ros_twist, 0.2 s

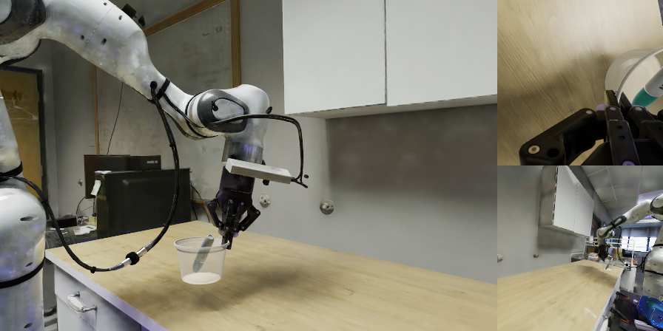R 372 -161 129, -23 5 -97, -89 39 23, 6. Camera -121 -703 327, 72 69 -4, 69 -72 -2

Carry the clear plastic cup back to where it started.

twist: {linear: {x: -0.150, y: -0.034, z: -0.051}, angular: {x: 0.15, y: -0.04, z: -0.20}}
gripper: {position: 0.000}
